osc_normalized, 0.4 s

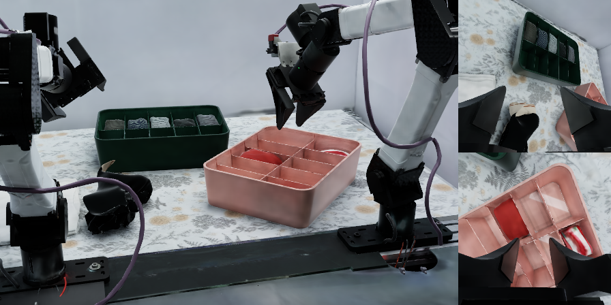R 284 -194 145, 56 26 -79, 34 -94 -7, 47. L 324 234 209, 91 -21 -36, 1 -85 53, 89. Camera -862 207 539, 91 -21 -36, -23 -97 0

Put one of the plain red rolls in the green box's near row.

[0.014, 0.254, -0.018, -0.236, 0.207, 0.443, -0.06, 0.000, 0.000, 0.000, 0.000, 0.000, 0.000, -1.00]
